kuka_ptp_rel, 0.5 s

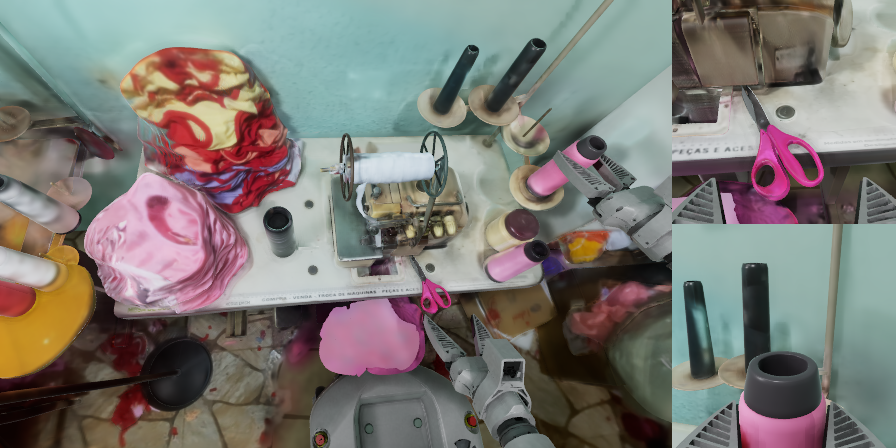R joints -49 -15 11 -107 10 -35 20, 710 -298 270, 95 19 -25, 20 -98 0, 62. L joints 72 -5 40 -119 -13 49 45, 422 -51 67, 72 -5 -69, -7 -100 0, 98. Camera 382 268 771, 37 -11 -92, -9 -99 8

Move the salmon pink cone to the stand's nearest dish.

R: PTP_REL {A1 -0.06, A2 0.06, A3 0.00, A4 0.08, A5 -0.09, A6 0.16, A7 0.08}
R: GRIP(21.4)
L: PTP_REL {A1 -0.05, A2 -0.06, A3 -0.04, A4 0.27, A5 0.07, A6 -0.25, A7 -0.07}
L: GRIP(99.8)
